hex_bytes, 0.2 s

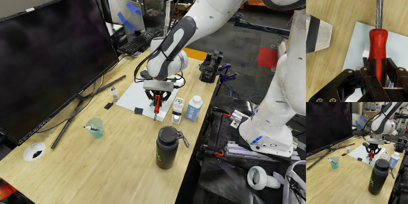R 26 660 577, -2 98 -22, -99 2 16, 31. Camera 717, 0 74 67, 100 0 0

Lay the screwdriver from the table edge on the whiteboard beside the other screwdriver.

6BD77D7B17DD8008B5FF7
